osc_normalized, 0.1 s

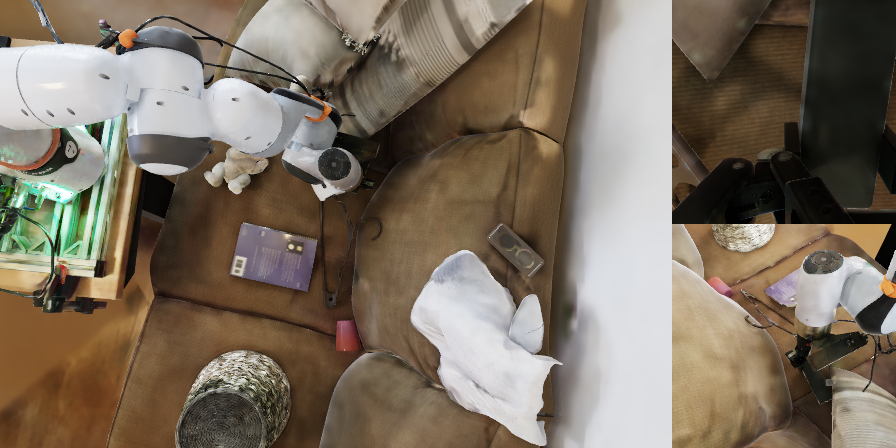R 630 91 182, 16 16 -97, 97 -22 12, 44. Camera 612 -225 1406, -2 15 -99, 100 10 0

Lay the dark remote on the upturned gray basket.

[0.000, 0.000, 0.000, 0.000, 0.000, 0.000, 0.90]
